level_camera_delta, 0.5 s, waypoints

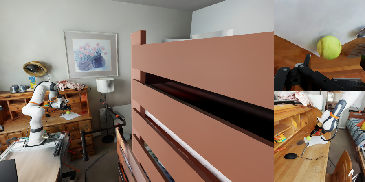R -1132 919 2080, -8 84 53, -99 0 -16, 88. Camera 1016, 0 28 96, 100 0 0

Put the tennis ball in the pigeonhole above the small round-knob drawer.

R498506512501501500501
